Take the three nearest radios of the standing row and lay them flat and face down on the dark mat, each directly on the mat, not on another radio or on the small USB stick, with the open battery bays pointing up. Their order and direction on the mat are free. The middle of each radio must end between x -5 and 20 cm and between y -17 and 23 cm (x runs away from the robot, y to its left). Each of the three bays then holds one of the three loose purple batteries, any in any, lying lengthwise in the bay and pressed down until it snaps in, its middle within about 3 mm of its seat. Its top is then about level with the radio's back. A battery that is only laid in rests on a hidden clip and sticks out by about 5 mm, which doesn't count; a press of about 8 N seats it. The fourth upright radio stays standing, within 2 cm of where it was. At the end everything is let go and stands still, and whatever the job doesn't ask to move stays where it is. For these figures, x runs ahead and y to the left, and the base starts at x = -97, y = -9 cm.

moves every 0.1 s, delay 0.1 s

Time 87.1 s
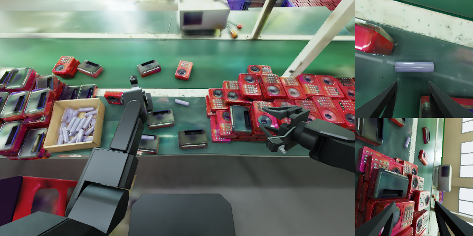C559 R560602311453550573491415552057e638543233 L458642347491591541598500522045e442603253

L499489508503500501500
L500489508
L500489508
L500489508
L500490506
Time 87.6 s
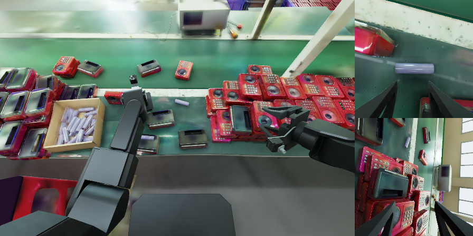C559 R560602311453550573491415552057e638543233 L458641348491590542597500522045e442603254

L501493504
L500495502
L501495502
L500496502
L500497501
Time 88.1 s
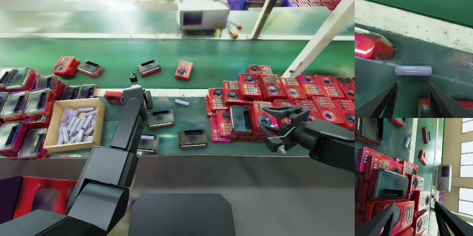C559 R560602311453550573491415552057e638543233 L458640349491590543598499522045e442603254

hold
hold
hold
hold
L498501503500500500533
L498503506500500500533
